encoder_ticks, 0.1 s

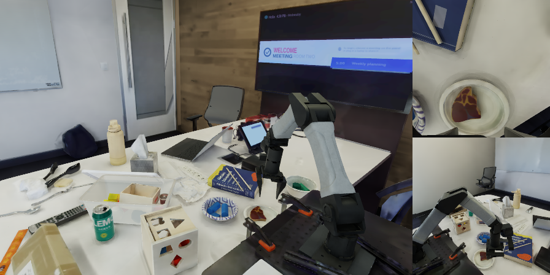R joints -36 134 87 -41 -3 15, 321 -203 95, 6 3 -100, -77 -63 -7, 65. Camera -100 571 642, 67 -65 -34, -69 -72 3
1643,3571,3037,1577,2009,2218,65

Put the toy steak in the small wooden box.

1684,3582,3018,1597,1997,2255,67
